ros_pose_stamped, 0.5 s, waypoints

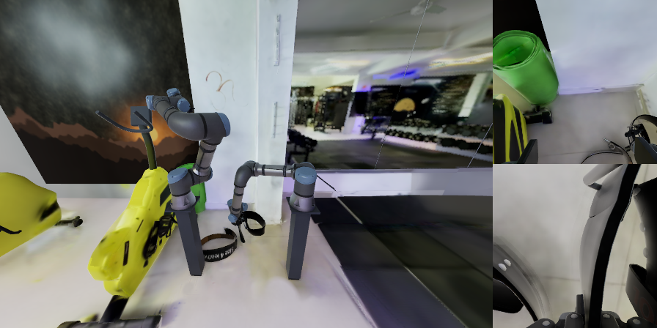R 356 70 120, 4 -22 -98, 21 -95 22, 9. L 373 431 1078, 50 -1 -87, -4 -100 -1, 88. Camera -751 -82 1202, 94 5 -34, 5 -100 -2
right_pose: {position: {x: 0.3555, y: 0.0697, z: 0.1199}, orientation: {x: 0.988, y: 0.107, z: 0.010, w: 0.111}}
right_gripper: {position: 0.0092}
left_pose: {position: {x: 0.3728, y: 0.4308, z: 1.0776}, orientation: {x: 0.966, y: -0.018, z: 0.257, w: 0.002}}
left_gripper: {position: 0.0876}

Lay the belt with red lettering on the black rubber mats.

right_pose: {position: {x: 0.3553, y: 0.0707, z: 0.1220}, orientation: {x: 0.988, y: 0.107, z: 0.011, w: 0.110}}
right_gripper: {position: 0.0000}
